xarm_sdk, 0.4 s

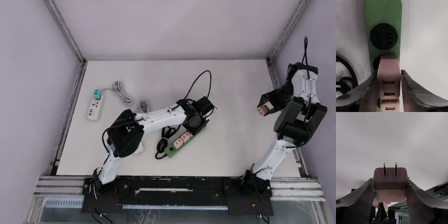R 330 -413 119, -2 12 -99, -90 -43 -4, 41. L 248 -81 61, 22 -28 -94, -75 -67 2, 26. Camera -152 10 945, 49 3 -87, 1 -100 -3
right.set_servo_cartesian([329.6, -413.1, 119.4, -177.9, 6.7, -64.3])
right.set_gripper_position(420)
left.set_servo_cartesian([248.2, -81.1, 61.3, 178.5, -20.6, -47.7])
left.set_gripper_position(268)

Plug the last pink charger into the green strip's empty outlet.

right.set_servo_cartesian([329.0, -399.2, 121.7, -178.3, 8.1, -64.9])
right.set_gripper_position(0)
left.set_servo_cartesian([248.2, -81.1, 61.4, 178.5, -20.6, -47.7])
left.set_gripper_position(665)
